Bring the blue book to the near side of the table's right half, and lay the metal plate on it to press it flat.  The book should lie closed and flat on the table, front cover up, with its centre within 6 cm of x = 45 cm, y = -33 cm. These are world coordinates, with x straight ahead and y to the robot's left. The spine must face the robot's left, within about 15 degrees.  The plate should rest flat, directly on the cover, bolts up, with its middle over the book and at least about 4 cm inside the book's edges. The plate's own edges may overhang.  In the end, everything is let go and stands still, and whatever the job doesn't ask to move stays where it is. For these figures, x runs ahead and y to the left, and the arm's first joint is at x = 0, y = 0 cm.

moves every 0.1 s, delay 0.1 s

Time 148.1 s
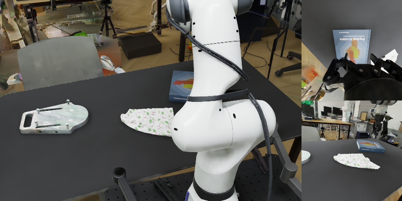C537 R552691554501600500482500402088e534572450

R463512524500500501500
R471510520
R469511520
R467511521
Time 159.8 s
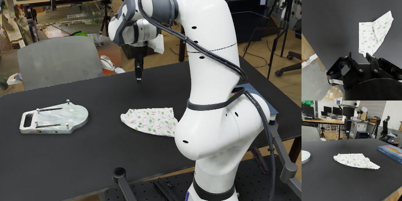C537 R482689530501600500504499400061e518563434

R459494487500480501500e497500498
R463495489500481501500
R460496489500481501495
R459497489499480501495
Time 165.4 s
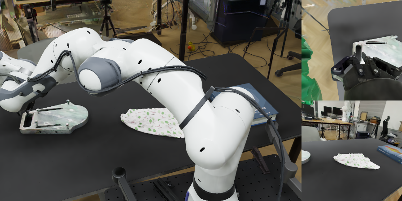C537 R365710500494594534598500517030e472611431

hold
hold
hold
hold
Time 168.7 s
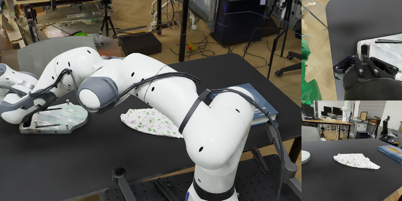C537 R361723500491594533598503518015e470625431

R500499499500500500484
R500499499500500500484
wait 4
R501490499500500502490
R502481499499500504490
R502471507499503508490
R503461515498507512490
R504453529498513514490
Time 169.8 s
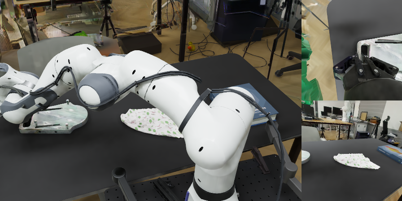C537 R361721501487594532598508518015e471621432

R506449539498517516490
R510448546499521516490
R513448550500523517490
R518449551501524517490
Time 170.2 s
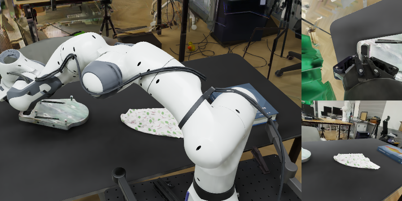C537 R361711511479592534598521503015e474616436

R522449550502524517490
R527450547502525517490
R531450544503525517490
R535451539504525517490
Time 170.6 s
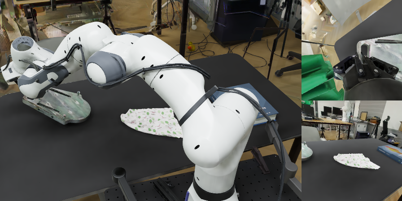C537 R367700527473587541591537481015e478609439

R539452535505525517490
R542453530506525516490
R545454525507525516490
R547456518508524515490
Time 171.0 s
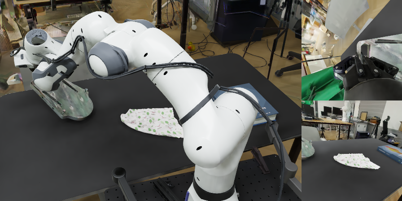C537 R377690540471580553577552463015e480601438

R549456514509524515490
R549458508509523514490
R549460503509523514490
R537468498507517511490
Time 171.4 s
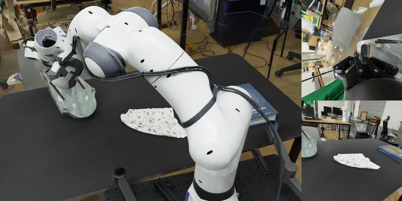C537 R390681546475570567559566453016e479593429

R537470494507517511490
R538470493509518511490
R531475493507515509490
R532476491509516508490e488495457
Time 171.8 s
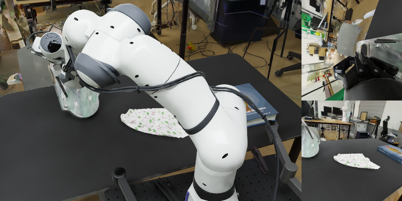C537 R401673547482562576543575450015e475589417

R534477491510518508490e486503453
R538475488513521509490
R539475485515522509490
R538476480516524508490
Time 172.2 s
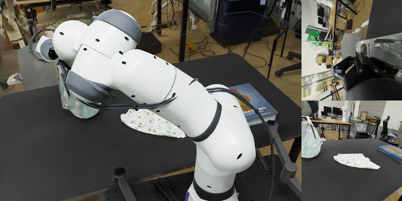C537 R412667543493552585526583451015e470590401

R537477477517525507490
R533479474518525506490
R530480472519525505490
R526482469519525504490
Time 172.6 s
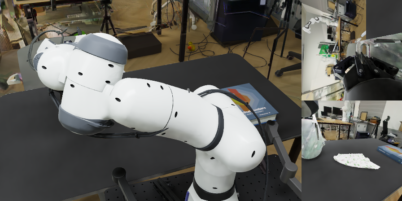C537 R422662536510541591512590458015e467596385

R523484468520525503490
R518472469519524502490
R514459472518522501490
R518446484514522499490
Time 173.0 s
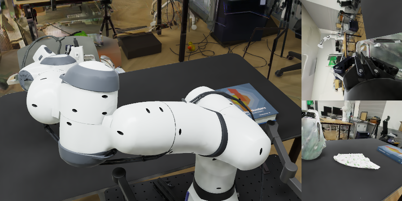C537 R429658524533526591500596473015e466604371

R525432497512523499490
R534428511509522498490
R528435517508516498490e500486518
R531441521506514497490e500483521
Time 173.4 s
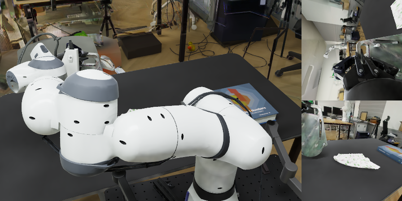C537 R435651521548521585495598479015e466606368

R534447521503514496490
R527452517503511496490
R531452517503511496490
R535452517503511496490
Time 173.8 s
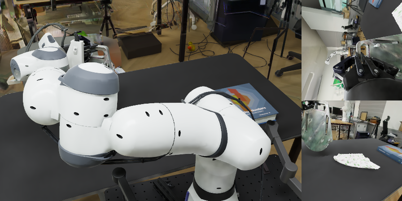C537 R445645526558520579492598481015e465604373

R542451518502513496490
R536454516502511496490
R539457516502511496490
R542459516502510496490
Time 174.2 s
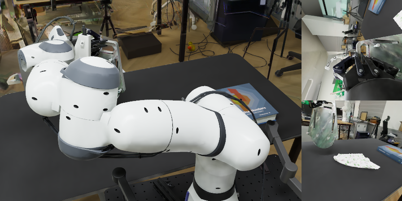C537 R455642530565520573490598482015e465603376

R547460516502511496490
R539462512501510495490
R542463512501510495490
R543464512501510496490
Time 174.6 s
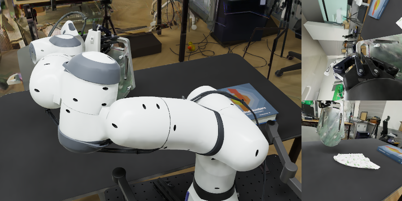C537 R467641533571520568489598483015e465602380

R548464513501511496490e505481518
R540464511501509496490e505482516
R543464511502509496490
R544464511502509496490
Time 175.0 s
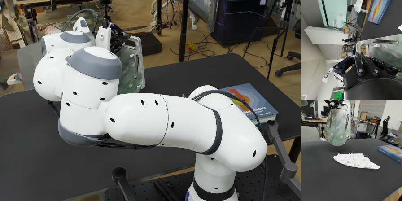C537 R478641536576521562487598483015e465601384

R549464512502510495490
R539464510502508495490
R541464511502508495490
R543463511502509495490
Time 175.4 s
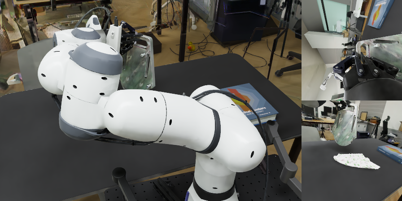C537 R489641538580521556486598483015e465600387

R547463512502509495490
R539463510502508495490e507482518
R542463510502508495490e508482519
R544464510502508496490
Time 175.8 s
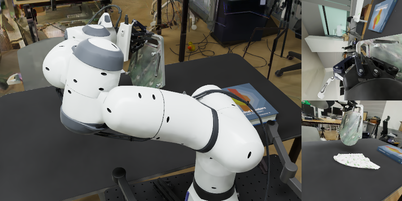C537 R501641540585520549486598484015e465599392

R549465510503509496490
R540465509503508496490
R542465509503508496490
R543464510503508495490
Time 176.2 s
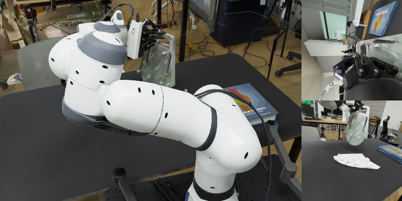C537 R513641541588521542484598485015e466598397

R548464510503509495490
R539464509503507495490
R541464509503507495490
R543464508502508495490
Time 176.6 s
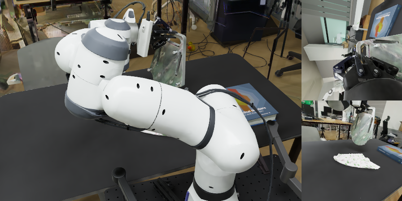C537 R525641542591521535483598486015e466598402

R548465508502509495490e511485524
R540465508502507495490
R543465507502508495490
R545466507502509495490
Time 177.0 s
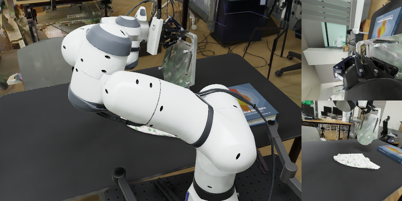C537 R537640543594521529482598487015e467598408

R548467506502510496490
R540467506502508495490
R542467506502509495490
R543467506502509495490
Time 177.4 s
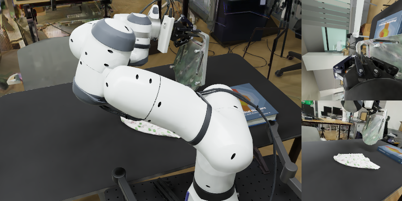C537 R548640543595521522481598489015e469597413

R546468506501511495490
R539468507501509495490
R541470506501511495490
R542471505501512495490
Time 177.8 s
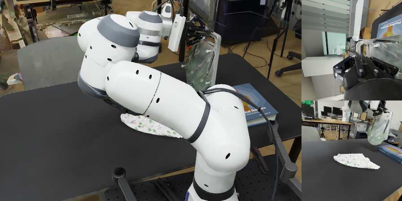C537 R562640543597521513480598491015e472598421

R544472503501514495490e521493535
R536471504501512495490e519494530
R533473503501513495490
R527473503501513495490
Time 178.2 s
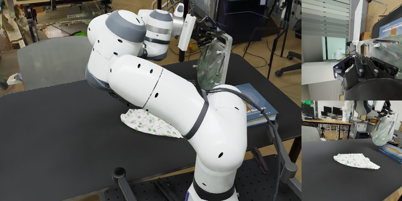C537 R573642542598521503479598492015e475598429

R524473502501513495490
R521473503501511494490
R518472503501510494490
R515471503501509493490
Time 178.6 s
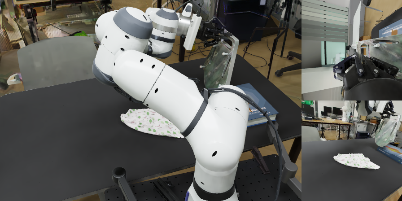C537 R579643541597522495478597494015e478599434

R513470503501508493490
R510469504500506493490
R510469503500508492490
R510469502500511492490
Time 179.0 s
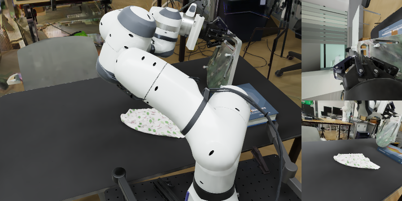C537 R582644541597523489477597495015e481599438

R511470501500513492490
R510469503500511492490
R508468505500508492490
R506467506499505492490
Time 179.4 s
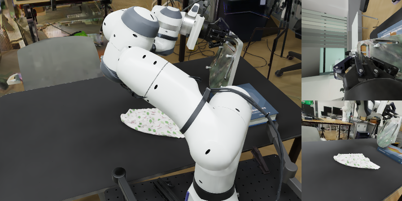C537 R584645540596523482476597497015e483601441

R503466505499504492490
R502466504499503493490
R502466503499503493490
R504468503499503493490
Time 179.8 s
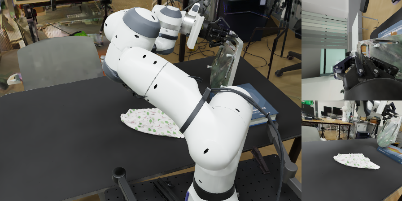C537 R584644541596522480478597498015e484602443

R505474502499502494490
R504483501499501496490
R502493500
hold
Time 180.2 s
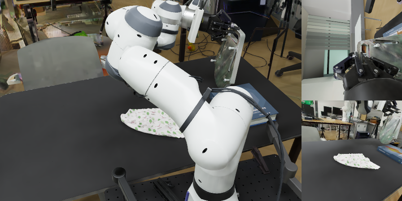C537 R586636542596517478483598499015e485602444

R498503499
R498503499
R498503499
R498502499
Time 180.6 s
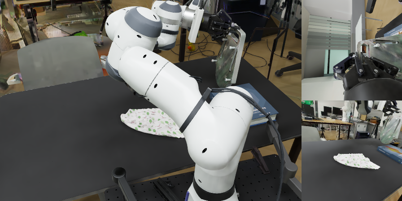C537 R585637542596515478484599498015e485602444

R499502499
R500502498
R500502498
R501502498
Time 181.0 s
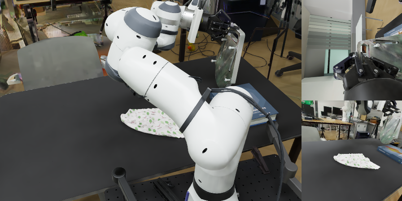C537 R585637542596515478484599497015e484603444

R501502498
R501510498
R501518498
R504524499500500503490
R508527501501500505490
R513526503501500506490
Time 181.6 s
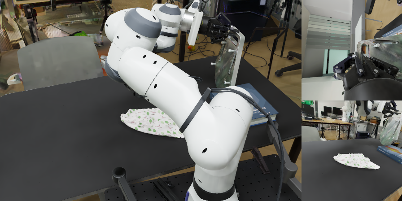C537 R585640540596516477482598496015e485603444

R517523506502499507490
R525518506502501509490
R530515505501503512490
R537516503500505517490
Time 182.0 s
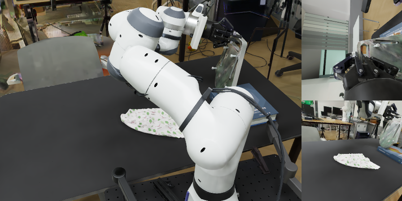C537 R589646540595520476478597496015e487603446

R542519503500507522490
R533518504501506520490
R533522503502506521490
R532525501503507522490
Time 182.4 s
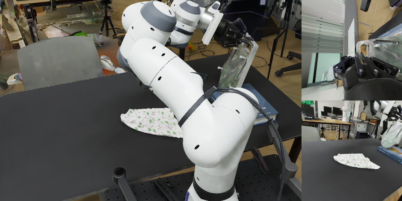C537 R603649539589534468463593496015e496599453

R525525501503506521490e543477515
R526530498503507522490e546478515
R526534496504508524490
R521533496504508522490
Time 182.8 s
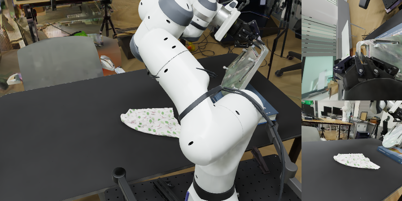C537 R613652537581546463451587499015e506596457

R520537494504508523490
R518540492505508524490
R513539494505508522490
R511543492505508523490
